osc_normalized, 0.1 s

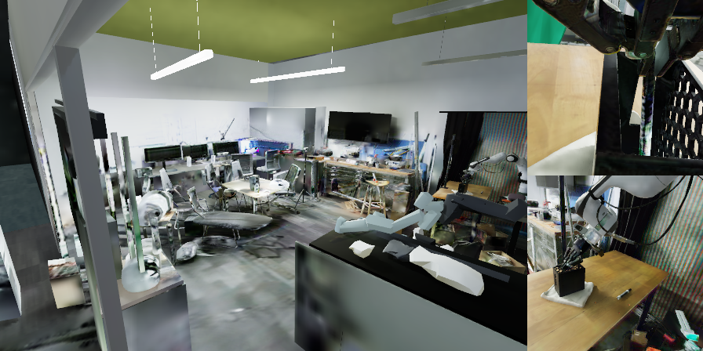R 652 116 157, 16 64 -75, 99 -12 11, 10. Camera -24 4896 1231, 71 -66 -25, -68 -73 0

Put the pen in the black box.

[0.001, -0.003, -0.004, 0.000, 0.000, 0.000, 1.00]
